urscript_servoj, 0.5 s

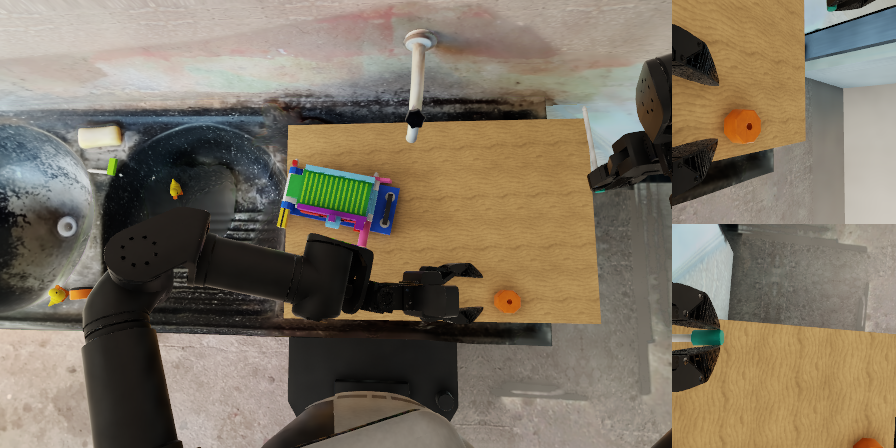R joints 56 -155 -9 -61 49 -67 -22, 442 -425 116, -16 -2 -99, -9 100 0, 16. L joints 100 156 65 -118 69 13 12, 245 -211 69, 0 -85 -53, -100 1 -3, 54. Camera 281 -5 890, 12 9 -99, 1 -100 -9
servoj([0.9712, -2.7132, -0.1613, -1.0703, 0.8560, -1.1630, -0.3760]) # right
rq_move(212) # right
servoj([1.7399, 2.7266, 1.1399, -2.0561, 1.2008, 0.2296, 0.2133]) # left
rq_move(107) # left

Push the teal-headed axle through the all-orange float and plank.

rq_move(255) # right
servoj([1.7755, 2.7732, 1.1422, -2.0587, 1.2030, 0.2283, 0.2671]) # left
rq_move(105) # left
